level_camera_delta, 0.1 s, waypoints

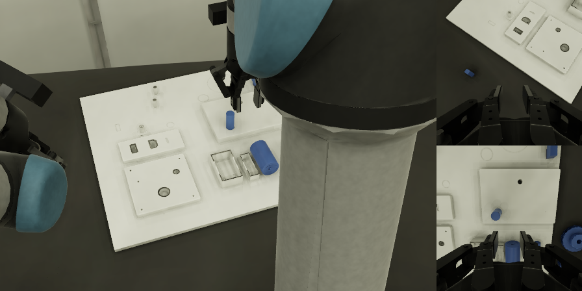R 50 611 683, 0 100 0, 95 0 32, 31. L -265 597 528, 24 91 34, 82 0 -58, 29. Camera 716, 0 73 68, 100 0 0

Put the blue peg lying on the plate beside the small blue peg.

R470514516500501500501 L500500500500500500501
